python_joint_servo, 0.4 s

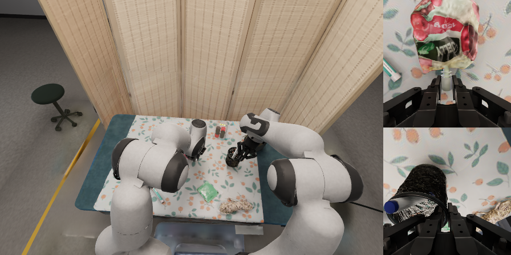R joints 10 17 -11 -117 22 115 -13, 511 -188 141, -29 29 -91, -72 -70 0, 6. L joints -13 21 -6 -127 3 147 -103, 524 70 71, 0 0 -100, 60 -80 0, 16. Camera -64 79 1068, 64 3 -77, 8 -100 3
right.servo_j([0.178, 0.304, -0.188, -2.048, 0.389, 2.001, -0.221])
right.gripper.move(0.006)
left.servo_j([-0.229, 0.359, -0.097, -2.211, 0.059, 2.564, -1.798])
left.gripper.move(0.016)

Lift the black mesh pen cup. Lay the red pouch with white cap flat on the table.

right.servo_j([0.203, 0.198, -0.191, -2.203, 0.490, 2.134, -0.011])
right.gripper.move(0.000)
left.servo_j([-0.277, 0.422, -0.167, -2.193, 0.131, 2.598, -1.652])
left.gripper.move(0.000)
